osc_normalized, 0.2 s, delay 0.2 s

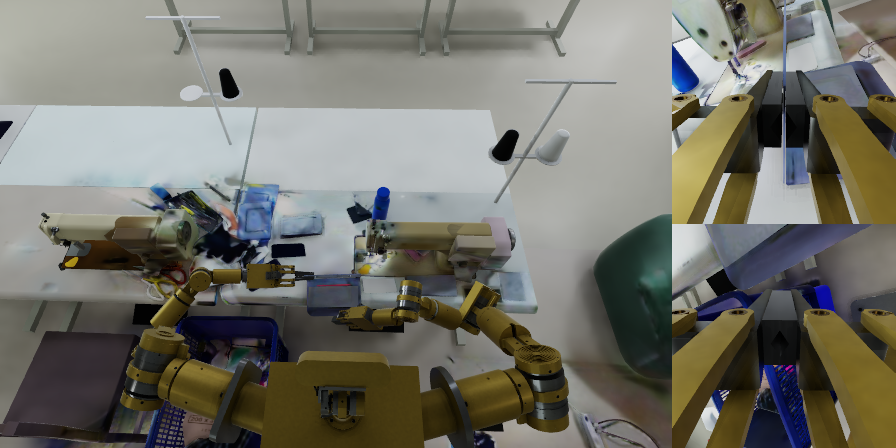R 270 30 60, 19 54 -82, -29 -77 -57, 0. L 413 133 112, 16 -93 -32, -95 -6 -31, 2. Camera -112 -5 1381, 51 3 -86, 4 -100 -2

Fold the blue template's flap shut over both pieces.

[-0.004, 0.000, -0.002, -0.001, -0.001, 0.001, 1.00, 0.148, 0.013, -0.015, 0.002, -0.149, -0.015, 1.00]
